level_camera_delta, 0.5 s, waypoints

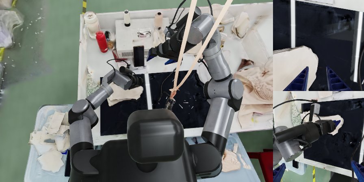R 87 793 497, -49 86 13, 87 48 10, 103. L 3 1154 539, 37 87 32, 90 -43 11, 30. Camera 1214, -1 92 40, 100 2 0

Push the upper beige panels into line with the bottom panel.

R500500500500500500500 L526505501508505513473
